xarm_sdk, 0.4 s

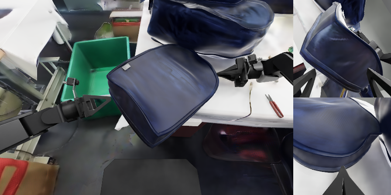R 578 -276 46, 17 93 -32, 97 -9 23, 0. L 443 164 69, 39 -92 -8, -48 -27 84, 91. Base. Camera 216 24 470, 51 0 -86, 0 -100 0
right.set_servo_cartesian([577.8, -276.3, 46.5, 144.7, -66.7, 117.5])
right.set_gripper_position(0)
left.set_servo_cartesian([442.8, 164.0, 69.1, 95.3, -32.9, 20.3])
left.set_gripper_position(776)
base.move(0.0, 0.0, 0.0)

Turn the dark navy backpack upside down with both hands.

right.set_servo_cartesian([580.3, -271.6, 39.8, 147.4, -65.4, 114.8])
left.set_servo_cartesian([444.6, 157.3, 64.3, 95.9, -32.6, 20.3])
left.set_gripper_position(786)
